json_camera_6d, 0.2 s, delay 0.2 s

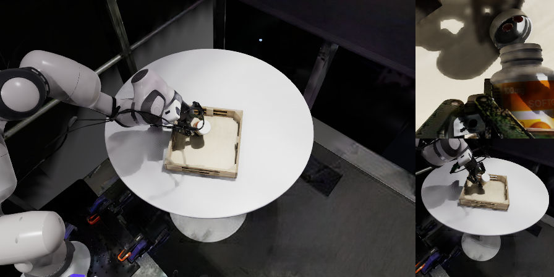R -30 -41 1167, 56 47 68, 54 -83 14, 56. Camera 1017, 0 -55 -84
{"arm": {"position": [-0.030, -0.041, 1.167], "rotation": [-0.630, -0.290, 0.720, 0.539, -0.831, 0.136], "gripper": 0.056}}

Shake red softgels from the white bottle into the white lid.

{"arm": {"position": [-0.029, -0.043, 1.168], "rotation": [-0.625, -0.301, 0.720, 0.550, -0.824, 0.133], "gripper": 0.015}}
